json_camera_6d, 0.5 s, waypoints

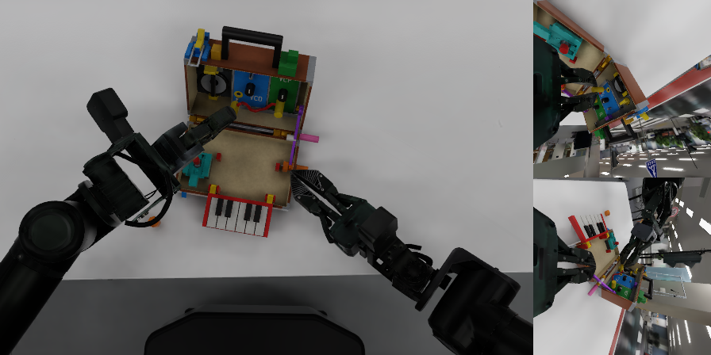R 50 -3 797, -66 -61 44, 71 -69 13, 0. L -65 -105 794, 54 -48 69, 58 -38 -72, 15. Camera 843, 2 -17 -98
{"right": {"position": [0.050, -0.003, 0.797], "rotation": [-0.223, -0.398, -0.890, 0.713, -0.689, 0.129], "gripper": 0.000}, "left": {"position": [-0.065, -0.105, 0.794], "rotation": [-0.603, -0.794, -0.074, 0.583, -0.376, -0.720], "gripper": 0.015}}

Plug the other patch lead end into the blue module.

{"right": {"position": [0.051, 0.004, 0.822], "rotation": [-0.225, -0.399, -0.889, 0.712, -0.690, 0.129], "gripper": 0.000}, "left": {"position": [-0.065, -0.105, 0.794], "rotation": [-0.601, -0.796, -0.073, 0.584, -0.375, -0.719], "gripper": 0.000}}
